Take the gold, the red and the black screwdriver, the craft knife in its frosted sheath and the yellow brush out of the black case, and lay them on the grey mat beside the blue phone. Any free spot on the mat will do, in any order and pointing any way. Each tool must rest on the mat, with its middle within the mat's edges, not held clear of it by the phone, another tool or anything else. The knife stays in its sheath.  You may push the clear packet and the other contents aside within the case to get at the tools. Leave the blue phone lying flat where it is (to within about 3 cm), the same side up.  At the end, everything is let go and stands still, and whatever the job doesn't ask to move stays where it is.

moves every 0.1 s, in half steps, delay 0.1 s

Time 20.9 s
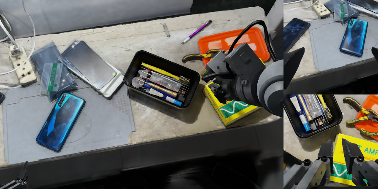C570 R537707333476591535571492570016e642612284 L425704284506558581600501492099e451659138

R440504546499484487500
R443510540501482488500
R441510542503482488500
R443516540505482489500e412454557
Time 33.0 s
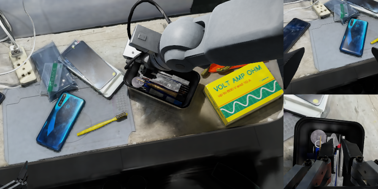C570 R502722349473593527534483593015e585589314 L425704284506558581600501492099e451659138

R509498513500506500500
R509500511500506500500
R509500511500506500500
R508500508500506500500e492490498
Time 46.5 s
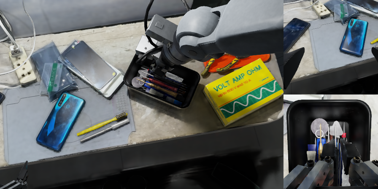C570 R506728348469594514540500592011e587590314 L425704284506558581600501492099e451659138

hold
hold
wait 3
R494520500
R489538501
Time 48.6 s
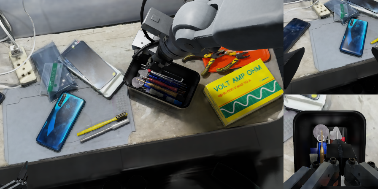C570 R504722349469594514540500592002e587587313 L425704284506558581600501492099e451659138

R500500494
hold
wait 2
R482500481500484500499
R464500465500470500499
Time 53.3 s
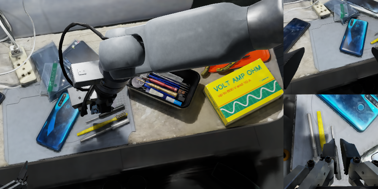C570 R469724317467594491474500596010e571607318 L425704284506558581600501492099e451659138

R548478528500524500500e537456494
R545486531500522500500e525450492
R558498545502524499500
R560508539501524498500
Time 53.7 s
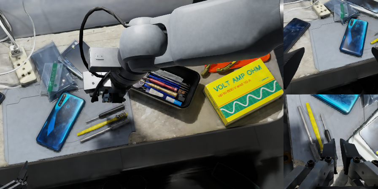C570 R478719324465594498492500600010e580600317 L425704284506558581600501492099e451659138

R556508536498524499500e529476491
R555506534498526499500e523466492
R559506543502524499500
R556506538501524498500
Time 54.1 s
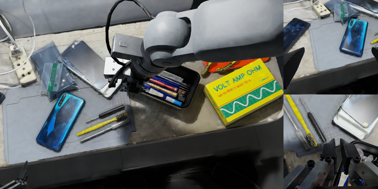C570 R489720332466594503510500599010e587596316 L425704284506558581600501492099e451659138

R551506533498522499500e517474492
R544506529500520500500e502464492
R538504527502514499500
R531504517501512498500
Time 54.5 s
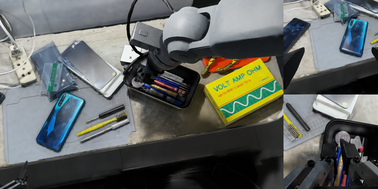C570 R498721339466594508525500597010e591592314 L425704284506558581600501492099e451659138

R524502517501514498500e495478495
R519500514500512500500e485470496
R518500511501508498500
R518504509501508498500
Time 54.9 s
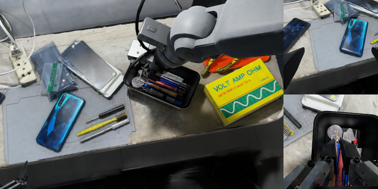C570 R502722342467594511533500594010e591589313 L425704284506558581600501492099e451659138

R512502508500506500500
R511502507500506500500e488482497
R511502507500508500500e482478497
R512500508
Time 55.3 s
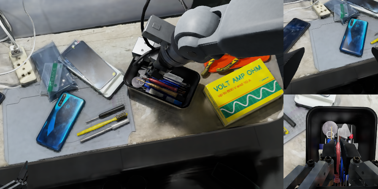C570 R505722344468594513538500592010e590588313 L425704284506558581600501492099e451659138

R510500503
hold
hold
hold
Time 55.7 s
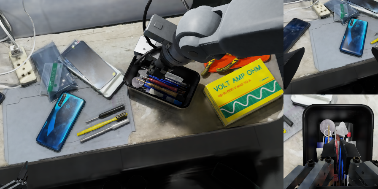C570 R506722344469594513539500592010e589587313 L425704284506558581600501492099e451659138

hold
R495522503
R490544506
R488556507
R489554509
R492540508
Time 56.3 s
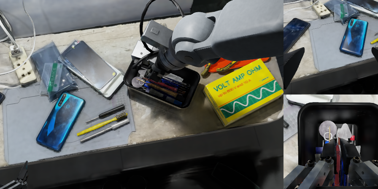C570 R504730345468594513539500592010e586591315 L425704284506558581600501492099e451659138

R495530505
R496514505500502500490
R499506504500502500490
R501504502501500498495
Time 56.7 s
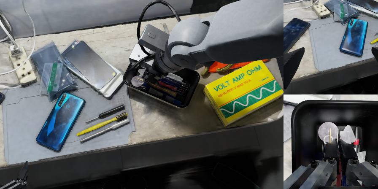C570 R502734345468594513540501592003e584595316 L425704284506558581600501492099e451659138

R503504503
R503504503
R503504503
R503482503
R501462502
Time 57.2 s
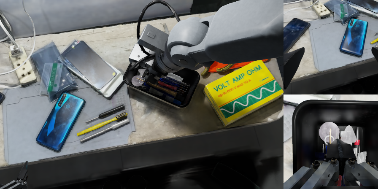C570 R503734346469594513539500592002e584593315 L425704284506558581600501492099e451659138

R498430501
R494412498
R494440498
R495478496
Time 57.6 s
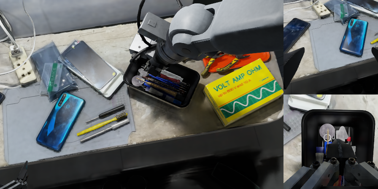C570 R503722347470594514540499592002e586587314 L425704284506558581600501492099e451659138

R498500491
R498500493
R497500495
hold
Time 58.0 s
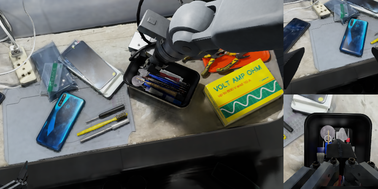C570 R503720346469594514540499592001e587586313 L425704284506558581600501492099e451659138

hold
hold
R481500486500486500499
R464498473500470500499
R447498467500464500499
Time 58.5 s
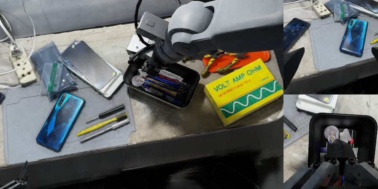C570 R501721344468594511533500594001e585586313 L425704284506558581600501492099e451659138

R441498467502468501499
R456498478502480501499
R457500474500478500499
R448500469502472501499
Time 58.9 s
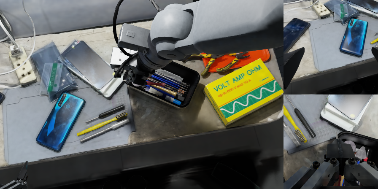C570 R491720337467594504513500599001e578585314 L425704284506558581600501492099e451659138

R453498475501478502499e478516506
R453498475500478500499e481520507
R446500471500472500499
R449496474501478502499
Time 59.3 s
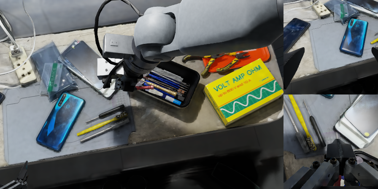C570 R482721330467594498495501600001e572588315 L425704284506558581600501492099e451659138

R455502475502478501499
R448508469502472501499e467530506
R454506473500478500499e479534507
R460522479499478502499
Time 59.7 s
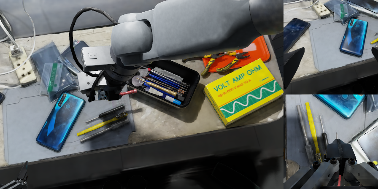C570 R473721323467594492477500597001e564591315 L425704284506558581600501492099e451659138

R461536483502474501499
R471538484500480500499e476552506
R486536498500488500499e499558510
R491534504499494502499
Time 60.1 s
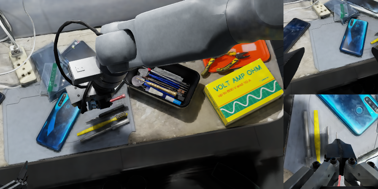C570 R467728319469594487462500593001e559599316 L425704284506558581600501492099e451659138

R493532502500494500499
R496528501502494501499
R497520503e513542506
R499516504e521544506
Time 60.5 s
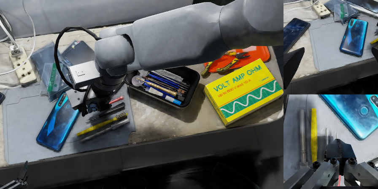C570 R466734319469594486458500591001e558606317 L425704284506558581600501492099e451659138

R496512501
R495510503
R498512506
R498512506e506526502
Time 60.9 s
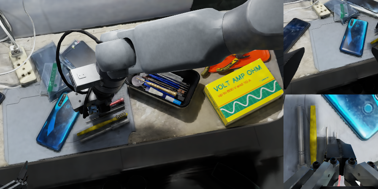C570 R466736319469594485458500591001e561611318 L425704284506558581600501492099e451659138

R499512504e508528500
R498506501498500499514
R497502503500500500510
R498502506502500501507
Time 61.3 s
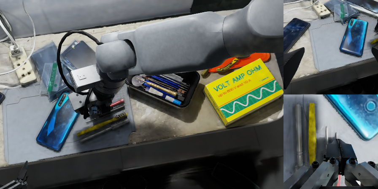C570 R466738319469594485458501591009e562615318 L425704284506558581600501492099e451659138

hold
hold
hold
R498476501500502500500
R499452502500504500500
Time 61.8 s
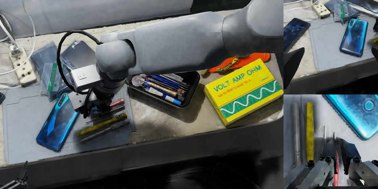C570 R466738319469594486458500591010e563614318 L425704284506558581600501492099e451659138

R506426508500518500500
R516416511500532500500
R533432515501534502500
R547450519499530502500
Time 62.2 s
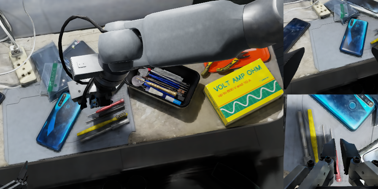C570 R468725322467594491474500597010e570608318 L425704284506558581600501492099e451659138

R543470516498522499500e539458494
R544484522500522500500e531456494
R560496531502526499500
R559506527501524498500
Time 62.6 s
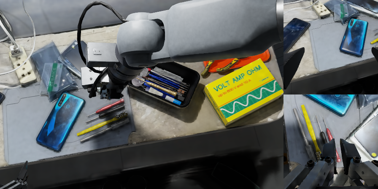C570 R479720328466594499495500600010e581601317 L425704284506558581600501492099e451659138

R554504523500522500500e531474492
R558506524500526500500e530466490
R560506531501524498500
R553506525499522498500
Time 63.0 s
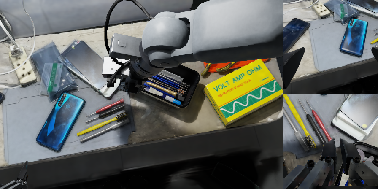C570 R488720332466594504511500599010e588598316 L425704284506558581600501492099e451659138

R548504521500522500500e517472490
R546504521500520500500e507462491
R541504517501514498500
R531504515501512498500
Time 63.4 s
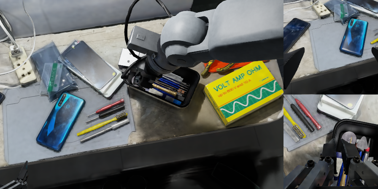C570 R497721337466594508525500597010e592594314 L425704284506558581600501492099e451659138

R524502511500514500500e493472494
R518500509500512500500e483466495
R520500510501508496500
R517502507501508498500
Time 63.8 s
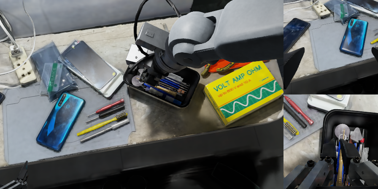C570 R501722339467594511533500594010e591590313 L425704284506558581600501492099e451659138

R513502506500506500500
R513502506500508500500e486476496
R515500506500508500500e480472497
R513500506
